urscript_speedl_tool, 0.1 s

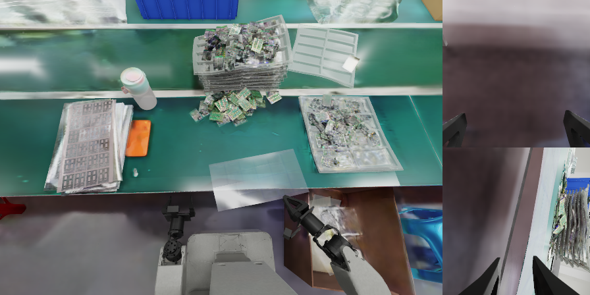R 269 708 53, -55 39 74, -23 -92 32, 29. L -166 842 65, -1 38 93, 100 -3 3, 89. Camera 715, 2 94 35, 100 -2 0

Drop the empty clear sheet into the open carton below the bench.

speedl(in_tool([-0.002, 0.012, 0.019, 0.02, 0.00, 0.03]), a=5) # right
rq_move(171) # right
speedl(in_tool([0.000, 0.000, 0.000, 0.00, 0.00, 0.00]), a=5) # left
rq_move(2) # left
